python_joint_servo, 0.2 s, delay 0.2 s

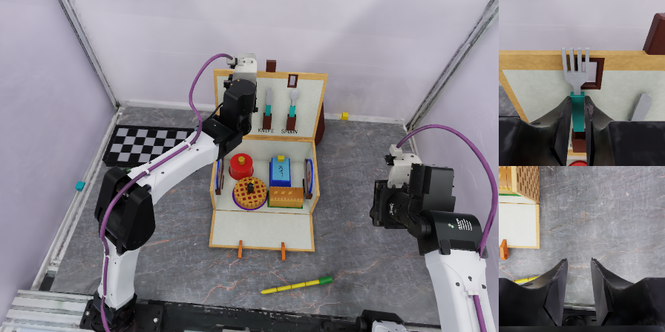R joints -1 59 66 -57 -3 -4, 249 -299 238, 64 5 -76, 8 -100 1, 29. L joints -34 118 106 4 -37 -5, 556 51 301, 99 5 -13, 5 -100 0, 15. Camera -83 -12 884, 55 3 -83, 8 -100 2
right.servo_j([-0.024, 1.030, 1.150, -0.995, -0.060, -0.076])
right.gripper.move(0.029)
left.servo_j([-0.596, 2.065, 1.842, 0.074, -0.641, -0.081])
left.gripper.move(0.015)

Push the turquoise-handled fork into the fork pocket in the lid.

right.gripper.move(0.030)
left.servo_j([-0.603, 2.066, 1.823, 0.092, -0.643, -0.080])
left.gripper.move(0.000)
